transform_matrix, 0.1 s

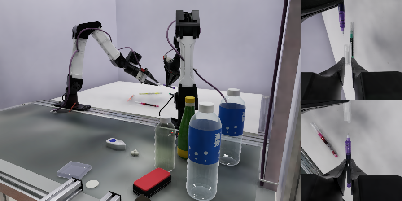R 317 -89 105, -2 52 -85, 76 -55 -35, 9. L 361 2 93, 26 -86 -44, -42 30 -85, 14. Camera -770 -561 325, 85 45 -26, 47 -88 0
right matrix: 0.647 0.762 -0.018 0.317 0.657 -0.545 0.520 -0.089 0.387 -0.348 -0.854 0.105; gripper: 0.009
left matrix: -0.869 -0.424 0.256 0.361 -0.403 0.304 -0.863 0.002 0.288 -0.853 -0.435 0.093; gripper: 0.014

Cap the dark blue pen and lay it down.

right matrix: 0.649 0.760 -0.023 0.317 0.660 -0.548 0.514 -0.088 0.378 -0.349 -0.858 0.103; gripper: 0.000
left matrix: -0.863 -0.433 0.260 0.359 -0.405 0.286 -0.868 -0.001 0.302 -0.855 -0.422 0.095; gripper: 0.000
